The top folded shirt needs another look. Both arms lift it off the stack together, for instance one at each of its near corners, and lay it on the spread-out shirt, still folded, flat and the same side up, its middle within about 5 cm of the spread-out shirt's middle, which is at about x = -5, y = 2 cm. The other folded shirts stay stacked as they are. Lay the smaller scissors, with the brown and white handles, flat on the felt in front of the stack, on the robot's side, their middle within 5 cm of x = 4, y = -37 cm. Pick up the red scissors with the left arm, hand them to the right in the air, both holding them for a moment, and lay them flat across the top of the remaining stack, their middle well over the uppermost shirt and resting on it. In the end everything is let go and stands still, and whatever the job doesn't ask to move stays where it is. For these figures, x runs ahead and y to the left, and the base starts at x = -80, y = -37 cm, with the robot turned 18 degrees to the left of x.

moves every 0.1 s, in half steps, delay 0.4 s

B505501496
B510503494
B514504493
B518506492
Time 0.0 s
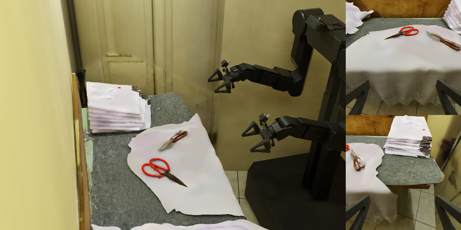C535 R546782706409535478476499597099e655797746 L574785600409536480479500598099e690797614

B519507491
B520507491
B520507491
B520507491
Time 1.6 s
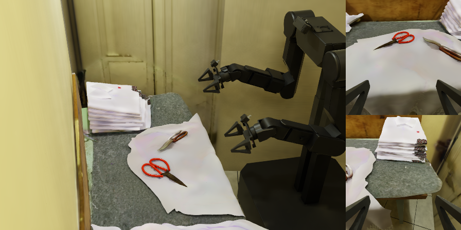C535 R532782707408535483482499598099e644797740 L554785600408536486485500599099e671797607

B519507492
B519507492
B520507491
B520507491
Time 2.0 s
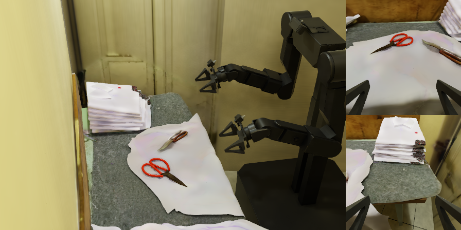C535 R528782708407535485484499599099e641797739 L548785600407536488487500599099e665797605

B520507491
B520508491
B519508491
B519508491
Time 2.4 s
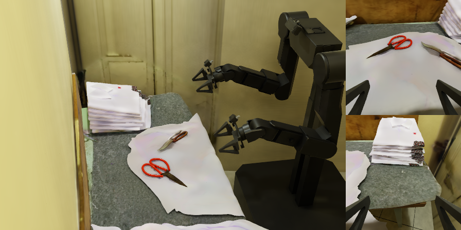C535 R525782708407535486485499599099e638797737 L543785600407536489489500599099e660797603

B519507491
B520507491
B520507491
B520507491
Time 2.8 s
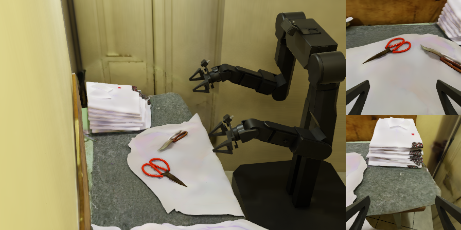C535 R521782709407535488487499599099e634797736 L537785600407536491490500600099e654797601

B520507491
B519507491
B519507492
B519507492
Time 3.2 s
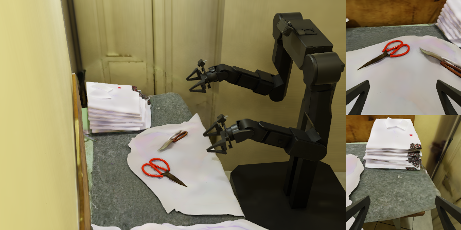C535 R517782709407535490489499599099e631797734 L531785600407536493492500600099e648797599

B519507491
B520507491
B520507491
B520507491
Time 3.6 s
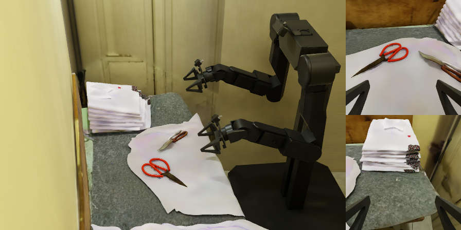C535 R513782710407535492490499600099e627797733 L525785601407536494494500600099e642797598

B520508491
B519508491
B519508491
B519507491
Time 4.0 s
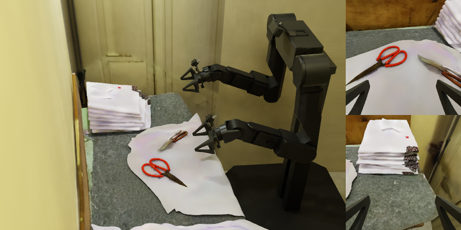C535 R509782711407535493492499600099e624797732 L519785602407536496496500600099e636797596

B519507492
B519507492
B520507491
B520507491
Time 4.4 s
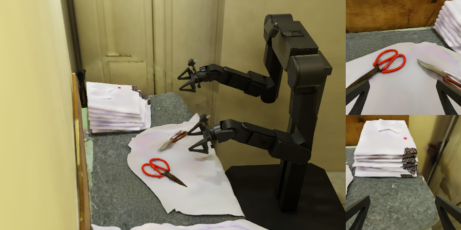C535 R506782711406535495494499600099e621797730 L514785602407536498498500600099e631797595

B520507491
B520507491
B519508491
B519508491
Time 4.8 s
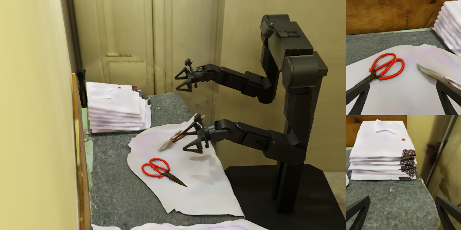C535 R501782712406535497496499600099e617797729 L507785603407536500499500600099e624797593

B519508491
B519507491
B519507491
B519507491
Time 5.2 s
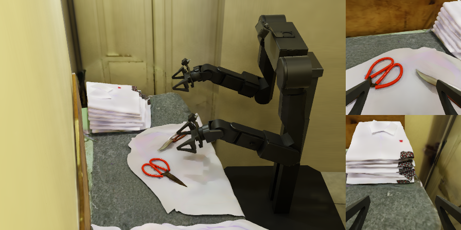C535 R497782713406535498498499600099e613797728 L502785604407536501501500600099e618797592

B519507492
B519507492
B520507491
B520507491
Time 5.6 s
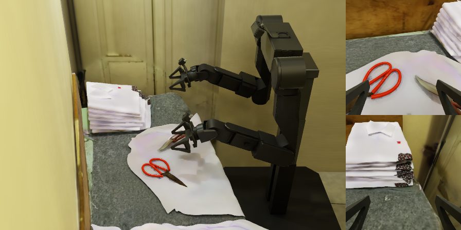C535 R494782715406535500500499600099e610797727 L496785605407536503503500600099e612797591

B520507491
B519508491
B519508491
B519508491
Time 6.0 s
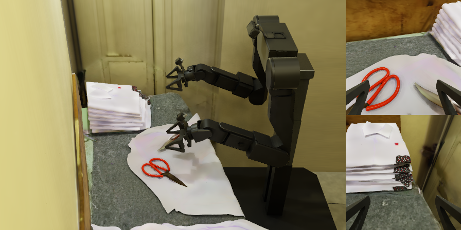C535 R490782715406535501501499600099e606797726 L491785606407536504505500600099e607797590

B514506494
B510504497
B505503498
hold
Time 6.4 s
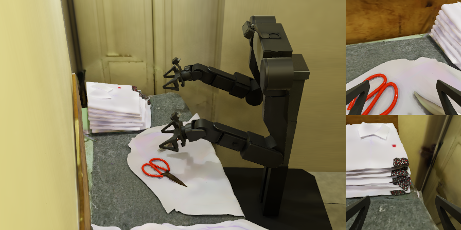C535 R487782717406535503503499600099e603797725 L485785607407536506506500600099e601797589

hold
hold
hold
R512498501 L504502492498506496500
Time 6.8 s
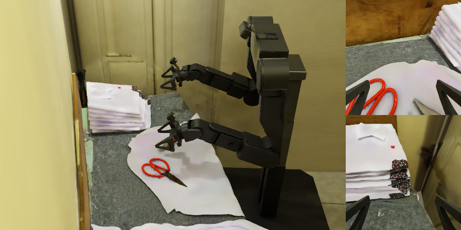C535 R484782717406535504504499600099e601797725 L482785607407536507507500600099e598797589

R522496503500500496500 L509506482496512492500
R548490506500502492485 L518510449489520484488
R567482511500502492485 L525512427487528477488
R585474514500502492478 L530514408481532473482
R591472518500504490487 L533518404479536471489
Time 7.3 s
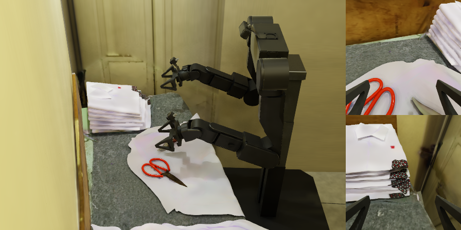C535 R486783717407536504504499600099e603796725 L483786608408538512513499599099e597795583

R591468518500504492480 L533526402478536469482
R591466516500502492487 L533532396476536467489
R587470518502502492481 L529530404480532467484
R579470516502502494489 L526528409480528469491
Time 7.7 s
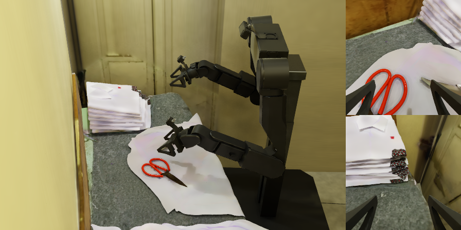C535 R498781718410544504505499600073e611795725 L488787598420553529535502594078e597788565

R557478511500502496490 L517522435487520479491
R538482508502502498500 L506512454491514486500
R518490505 L501506480498508492500
R508492506 L497504486
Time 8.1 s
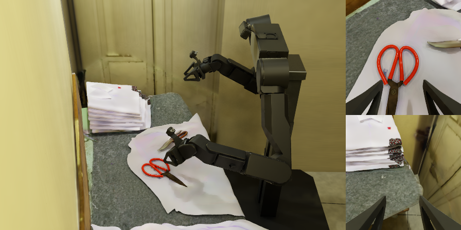C535 R517777721415552505506500600044e624792727 L496793581447574541563501578053e595770540

R504496506 L496500496
R504496504
R504498504
R504498504
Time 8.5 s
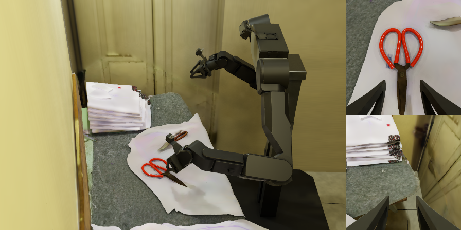C535 R521775721415553506507500600040e629791728 L497794575454578542567500574050e593763534

R504498504
hold
hold
hold
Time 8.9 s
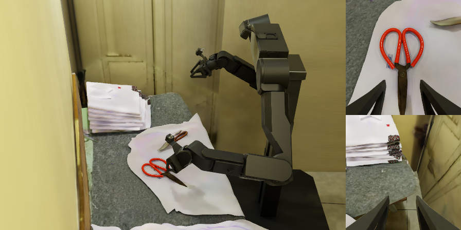C535 R522775721415553506507500600040e629790728 L497794575454578542568500574050e593763534

hold
L500514500
L500530500500498500500
L502556500
L504576506502496498500
L509578512504496496500
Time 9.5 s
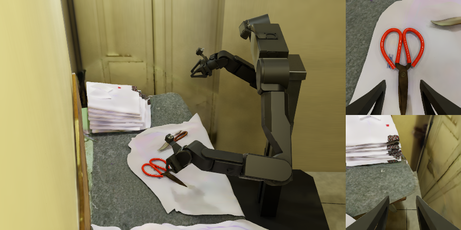C535 R522775722415553506507499600040e629790728 L497794575454578542568500574050e592763534

L513568513504498496500
L512548507
L512534507
L512522507
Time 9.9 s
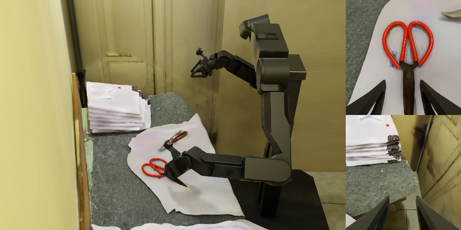C535 R522775722415553506507499600040e629790728 L495804574452578540566502575050e592765536

L512518509
L513516511
L513516511
L513516511
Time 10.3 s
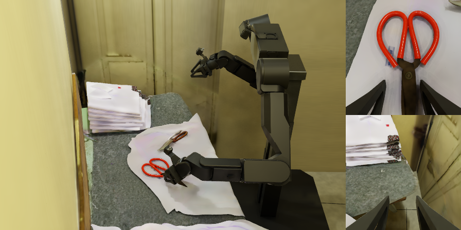C535 R522775722415553506507499600040e629790728 L495808574452578540566502575050e593768537

L508512508
L504506504
L504504504
L504504504
L504504504
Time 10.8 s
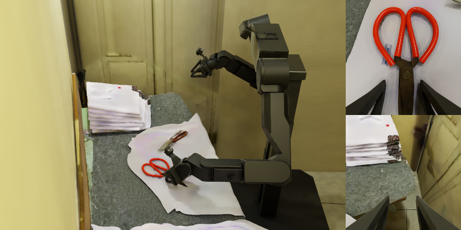C535 R522775722415553506507499600040e629790728 L496809574453579540566501575050e593768538

L502504502
hold
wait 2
L502502502500500500460
L502502500500500500460
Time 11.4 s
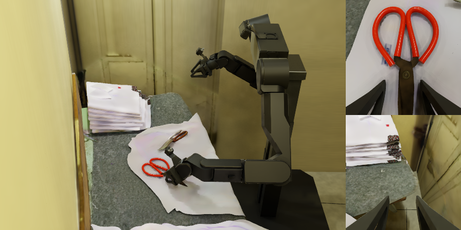C535 R522775722415553506507499600040e629790728 L496810575453578540566501575050e593768538

L502504496500498498463
L500504492498498498480
L500504490498498498480
L500504492498498498480
L500504492
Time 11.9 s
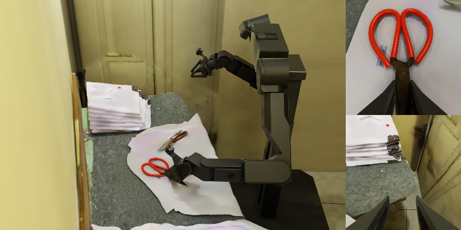C535 R522775722415553506507499600040e629790728 L497809576452577542567501574021e594769539

L500504492
L500504492
L500502492
L500502494
L500502494
L500502494
L500502494
L500502494
L500502496
L500502496
L500502496
L500502496
L500502496
L500502496
L498490494
L496478492
L481452485
L465426476
L432414457498498508490
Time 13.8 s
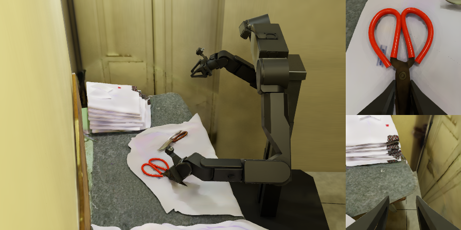C535 R522775722415553506507499600040e629790728 L497810576453578541566501575021e593769538

L403404451501496514490
L387424440501492512490
L382448430501488510490
L388480432502488508490
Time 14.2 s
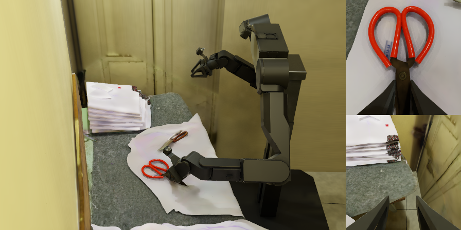C535 R522775722415553507507499600040e630790728 L494805571457582539565498576021e588765536

L397498435502490508490
L422520454504492506490
L437528473506496506490
L458528498506502506490
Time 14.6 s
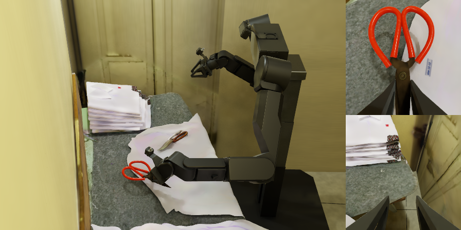C535 R522775722415553506507499600040e629790728 L477799559453581536560500580021e576761535

L464516508506500508490
L473496511504502510490
L479492515504502508490
L481490517502504506490
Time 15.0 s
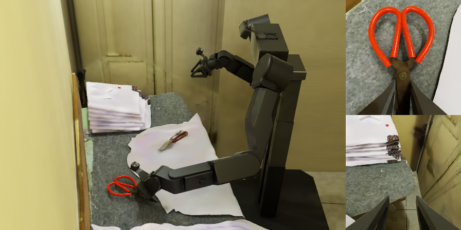C535 R522775722415553507507499600040e629790728 L466810548452581533555499583021e564758537

L483492519502504504490
L485492519
L485492517
L485490517502500506524
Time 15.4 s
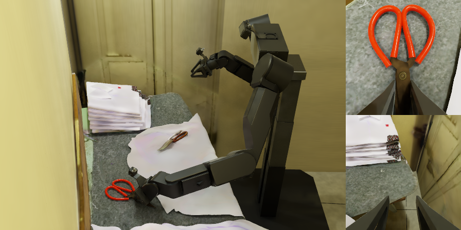C535 R522775722415553506507499600040e629790728 L464811547450580533556500583021e561758538

L485490517502500506524
L485488517502502506521
L489488527504506504505
L489488525504506504500
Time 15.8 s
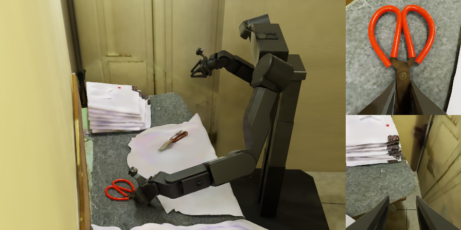C535 R522775722415553506507499600040e629790728 L464811547450580534556500583022e561758538

L487488523504504504500
L491492520504504504500
L491492518
L491494516
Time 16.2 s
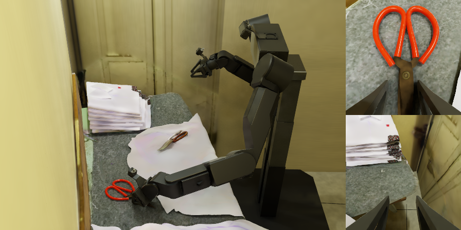C535 R522775722415553506507499600040e629790728 L463811546449580532555501584043e561758538

L493494512
L494494506
L496494498
L498494498
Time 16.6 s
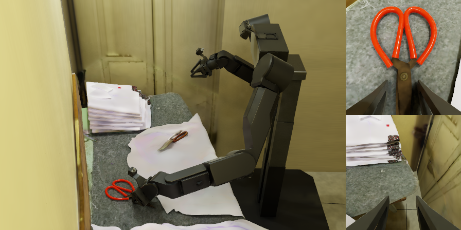C535 R522775722415553506507499600040e629790728 L463811547449580533555500583043e561758538

L498494498
L498494496
L498494496
L498494496
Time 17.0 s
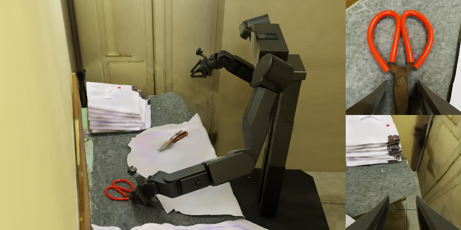C535 R522775722415553506507499600040e629790728 L463811549449579534556500583043e560759538

L498494496
L498496496
L500496496
L500496496
L500498496
L502484498
L502468498
L509452522498490500500
L520444537498478500500
L544460584500474500507
L552474620502466500507
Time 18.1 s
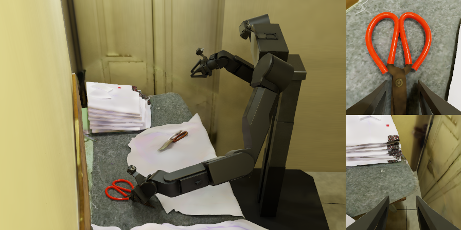C535 R522775722415553506507499600040e629790728 L463810550450579535557499582043e561759539

L557482651504464502509
L557480653502460502506
L559476647504458502508
L559478647506458500506
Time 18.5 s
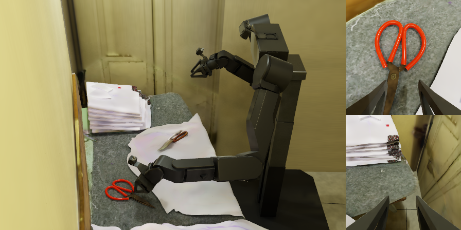C535 R522775722415553506507499600040e629790728 L466801555447582521536499593047e569766542

L561486651506460498509e504562624
L561492651508460498506e498552634
L563494647506460496508
L565500647508456492506
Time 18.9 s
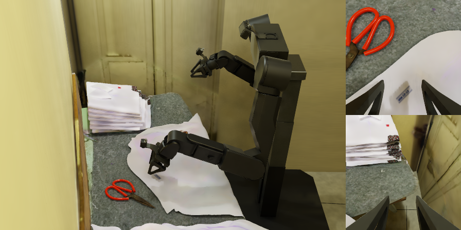C535 R522775722415553506507499600040e629790728 L477799579445583500500500600057e576785562

L543510608516476493509e539520698
L530516545518486493506e523502571
L511510475494496496500
L509510481
